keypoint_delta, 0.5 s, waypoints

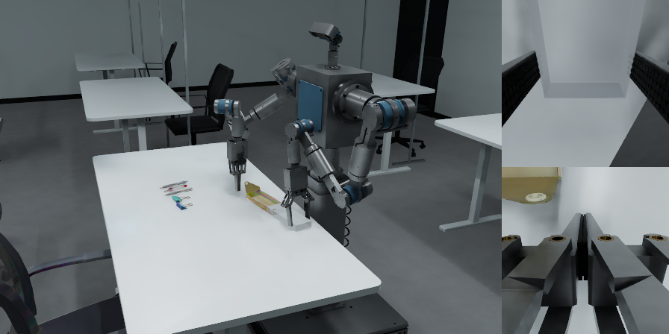R -57 815 1976, 0 100 -1, -86 -1 -51, 0. L 185 841 1689, 9 99 -14, 86 -1 52, 73. Camera 861, 0 34 94, 100 0 0

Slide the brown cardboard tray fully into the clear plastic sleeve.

R510504504501500502502500502 L500500500493500496508500505
